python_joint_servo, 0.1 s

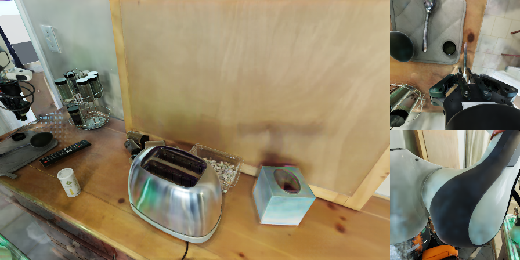R joints 25 16 22 -120 -1 134 37, 386 431 65, -5 5 -100, -19 98 6, 19. Camera 81 -555 536, 74 34 -57, 45 -89 5
arm.servo_j([0.441, 0.273, 0.388, -2.093, -0.013, 2.334, 0.645])
arm.gripper.move(0.019)

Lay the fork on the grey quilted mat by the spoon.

arm.servo_j([0.462, 0.319, 0.383, -2.054, -0.053, 2.362, 0.657])
arm.gripper.move(0.020)
